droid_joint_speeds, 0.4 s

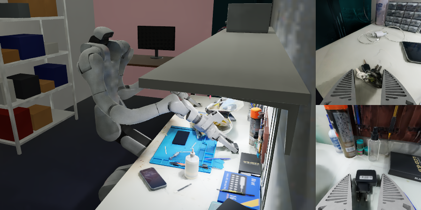R joints -58 -15 -26 -91 38 -55 -20, 480 -72 25, 76 20 -62, 25 -97 0, 84. L joints 102 -4 -37 -137 -10 69 2, 177 555 16, 66 43 -61, 54 -84 0, 81. Base. Camera 477 -1377 709, -28 90 -34, 95 30 0

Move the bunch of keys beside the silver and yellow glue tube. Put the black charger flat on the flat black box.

[0.00, 0.00, 0.00, 0.00, 0.00, 0.00, 0.00, 0.31, -0.01, 0.01, 0.00, 0.00, 0.00, 0.02, 0.00, 0.34, 0.000, 0.000, 0.000]
